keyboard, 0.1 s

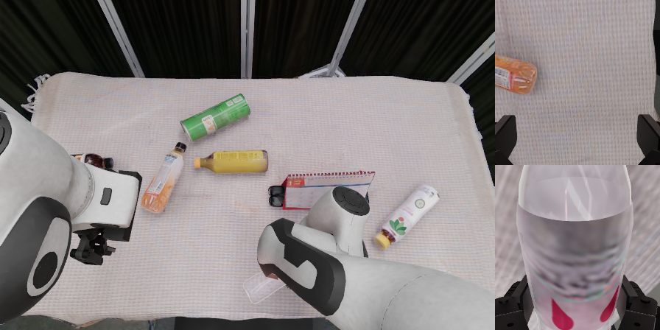R 100 823 37, -25 91 -32, 48 -16 -86, 55. L -228 555 107, -2 100 0, -8 -1 -100, 85. Camera 867, 1 93 36, 100 -1 0

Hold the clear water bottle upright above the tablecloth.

R> x40
